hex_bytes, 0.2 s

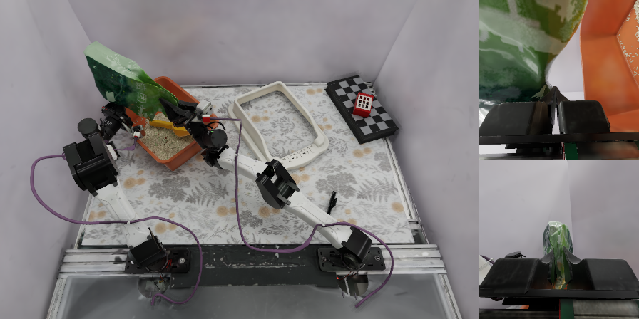R -240 660 612, -54 -75 39, 52 7 85, 13. L -434 761 707, 48 -8 87, -8 99 13, 0. Camera 940, -1 86 51, 100 1 0

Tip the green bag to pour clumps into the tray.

8007FF7BC7F4831808FFF81D8148047F1821820FFF
